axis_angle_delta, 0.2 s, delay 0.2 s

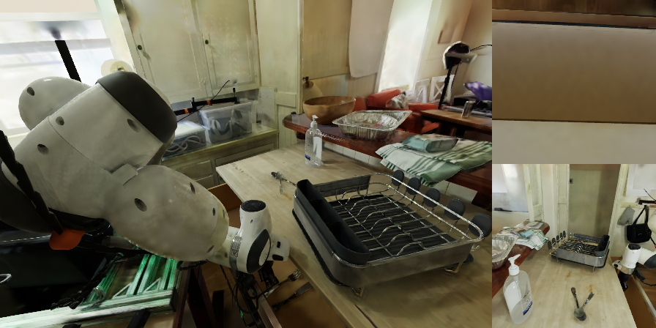R 328 -104 -165, 3 2 -100, -38 93 0, 38. Camera 286 -556 514, 5 90 -43, 99 -10 -11

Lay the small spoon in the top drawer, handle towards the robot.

position: -0.1 0.0 4.2; rotation: -0.06 0.03 -1.00 0.9; gripper: 3.8
